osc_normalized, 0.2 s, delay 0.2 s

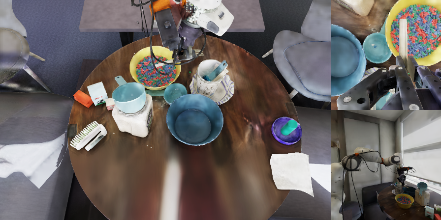R 622 -30 177, 4 -23 -97, -97 -24 2, 13. Camera 1109 -60 798, -45 0 -89, -1 100 0

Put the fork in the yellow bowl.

[-0.074, -0.114, -0.100, 0.011, 0.006, -0.034, 0.99]
